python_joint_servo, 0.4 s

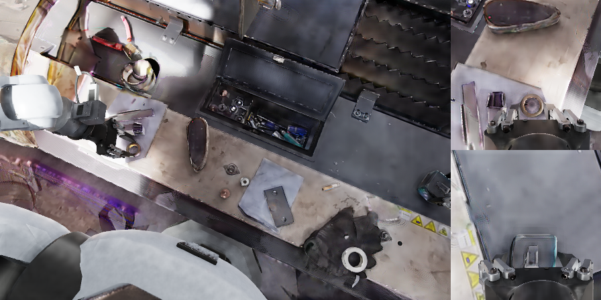R joints -117 -37 48 70 50 -5 -63, 489 -495 5, 4 13 -99, 95 -31 0, 85. L joints 62 40 6 -133 -63 11 24, 255 298 23, 12 -30 -95, -92 -40 1, 39. Camera 144 -30 773, 27 12 -96, 40 -91 0
right.servo_j([-2.034, -0.641, 0.844, 1.215, 0.874, -0.093, -1.095])
right.gripper.move(0.085)
left.servo_j([1.077, 0.693, 0.100, -2.315, -1.106, 0.192, 0.426])
left.gripper.move(0.039)

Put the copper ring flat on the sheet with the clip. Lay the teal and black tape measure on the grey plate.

right.gripper.move(0.086)
left.servo_j([1.088, 0.682, 0.096, -2.309, -1.097, 0.193, 0.414])
left.gripper.move(0.051)
